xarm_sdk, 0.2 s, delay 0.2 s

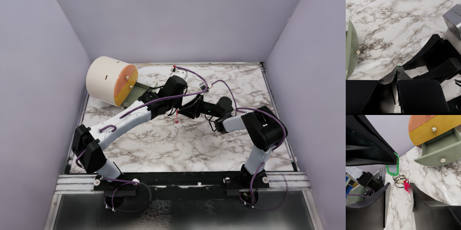R 298 -5 191, 24 96 12, 82 -13 -56, 39. L 318 12 248, 74 -32 -59, -33 -94 9, 2. Camera -173 44 954, 50 -1 -87, -2 -100 0
right.set_servo_cartesian([298.2, -4.9, 191.0, -78.3, -55.1, -23.5])
right.set_gripper_position(370)
left.set_servo_cartesian([317.7, 12.2, 248.2, 171.6, -53.4, -12.5])
left.set_gripper_position(23)

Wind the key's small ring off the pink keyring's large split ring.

right.set_servo_cartesian([299.2, -4.7, 188.3, -79.4, -54.6, -22.9])
right.set_gripper_position(380)
left.set_gripper_position(0)
